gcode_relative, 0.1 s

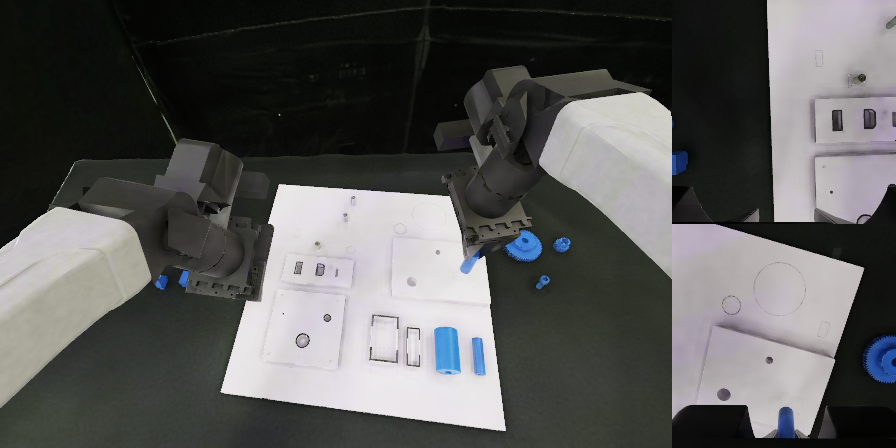R 411 -219 95, 19 1 -98, 7 -100 0, 13. L 389 116 71, 32 -9 -94, -23 -97 1, 47. Camera 182 -21 533, 57 -1 -82, -7 -100 -4

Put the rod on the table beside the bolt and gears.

T1 G91 G1 X-0.3 Y-6.5 Z0.2 A0.0 B0.0 C-0.8 S0.0
T2 G91 G1 X-3.4 Y-8.5 Z-0.2 A-0.1 B-0.1 C-0.4 S44.3
